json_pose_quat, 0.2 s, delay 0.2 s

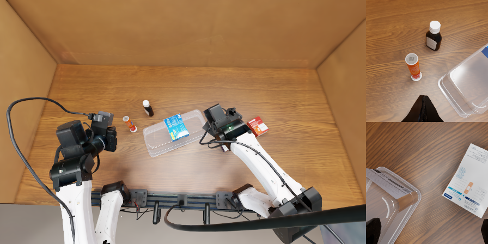R 271 -159 162, 42 -10 -90, -54 -83 -15, 89. L 228 254 259, 72 -14 -68, -19 -98 0, 0. Camera -8 -21 874, 41 3 -91, 3 -100 -2
{"right": {"position": [0.271, -0.159, 0.162], "rotation": [0.014, -0.931, 0.291, -0.220], "gripper": 0.089}, "left": {"position": [0.228, 0.254, 0.259], "rotation": [0.039, 0.912, -0.086, 0.400], "gripper": 0.000}}

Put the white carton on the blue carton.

{"right": {"position": [0.267, -0.216, 0.132], "rotation": [-0.018, -0.871, 0.446, -0.204], "gripper": 0.090}}
